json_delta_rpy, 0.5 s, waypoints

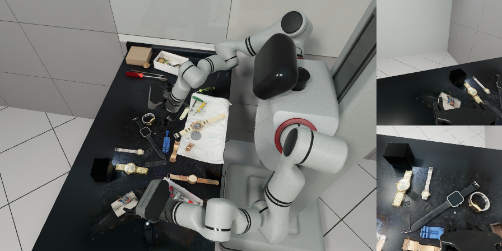R 437 -47 60, 38 8 -92, 21 -98 0, 23. L 422 323 186, 76 -23 -60, -28 -96 1, 63. Camera 211 563 966, 10 -57 -82, -98 -17 0

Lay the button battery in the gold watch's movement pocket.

{"right": {"position": {"x": 10.1, "y": 1.5, "z": -10.5}, "rotation": {"roll": -0.1, "pitch": -0.1, "yaw": -0.5}, "grip": 0.21}}
